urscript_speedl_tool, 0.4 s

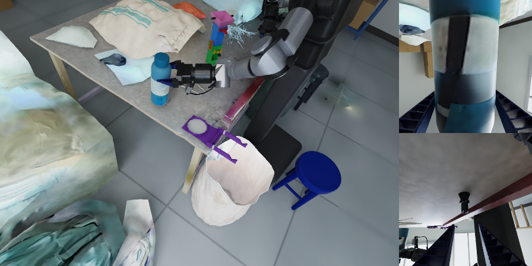R 573 783 1316, -7 72 -70, 99 -2 -12, 43. L -61 684 782, -96 26 5, -5 1 -100, 88. Camera 868, 14 81 57, 99 -17 0

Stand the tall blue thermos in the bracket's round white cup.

speedl(in_tool([0.000, 0.000, 0.000, 0.00, 0.00, 0.00]), a=5) # right
rq_move(151) # right
speedl(in_tool([0.002, -0.001, 0.000, 0.00, 0.00, 0.00]), a=5) # left
rq_move(139) # left
